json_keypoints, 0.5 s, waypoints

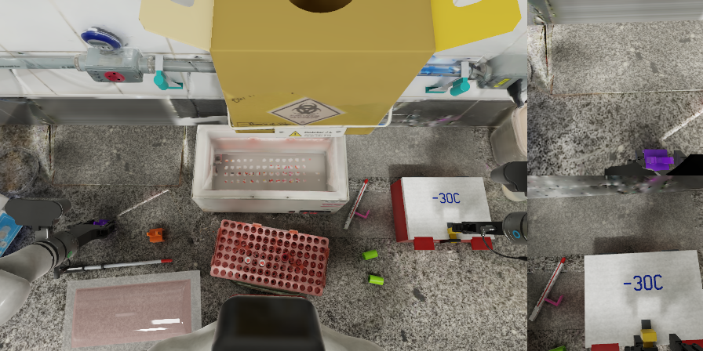R 249 -427 144, 14 1 -99, 1 -100 0, 37. L 261 400 50, 42 -1 -91, -3 -100 0, 41. Camera 149 5 845, 29 0 -96, 1 -100 0
{"right": {"points": [231.6, -427.8, 263.2, 248.7, -398.6, 144.5, 249.1, -455.8, 144.3]}, "left": {"points": [211.1, 401.6, 158.7, 260.3, 369.4, 49.7, 262.0, 430.7, 49.6]}}

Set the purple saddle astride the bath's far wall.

{"right": {"points": [231.8, -427.5, 263.1, 248.9, -398.9, 144.5, 249.4, -454.9, 144.3]}, "left": {"points": [212.0, 401.0, 152.8, 262.5, 389.2, 44.2, 263.2, 409.2, 44.2]}}
